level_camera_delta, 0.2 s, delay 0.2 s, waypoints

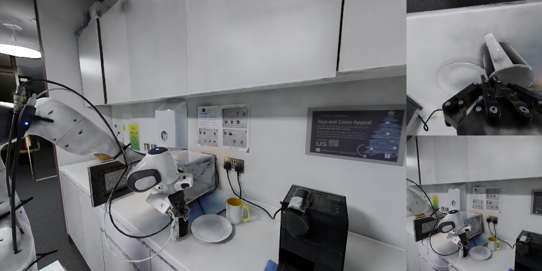R -88 450 678, 24 94 25, -72 0 69, 7. Camera 541, 0 13 99, 100 2 0

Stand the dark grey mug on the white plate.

R530447499500500500493
